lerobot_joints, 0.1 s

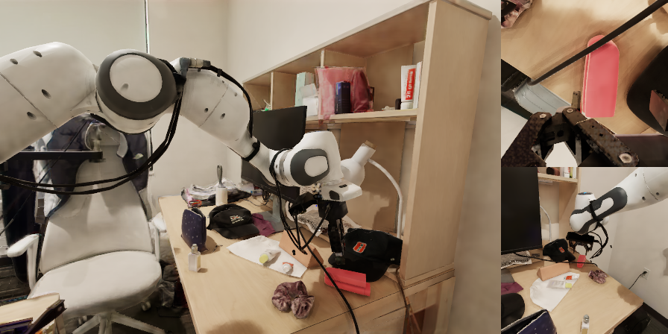R joints 4 52 -13 -72 2 133 53, 791 -108 87, 15 -18 -97, 83 56 3, 70. Camera 225 -489 418, 55 82 -14, 83 -56 2
{"j1.pos": 3.8, "j2.pos": 51.9, "j3.pos": -13.4, "j4.pos": -72.0, "j5.pos": 2.0, "j6.pos": 133.1, "j7.pos": 52.7, "grip.pos": 79}

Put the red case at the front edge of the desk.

{"j1.pos": 4.2, "j2.pos": 54.1, "j3.pos": -14.5, "j4.pos": -68.1, "j5.pos": 1.2, "j6.pos": 130.2, "j7.pos": 54.1, "grip.pos": 80}
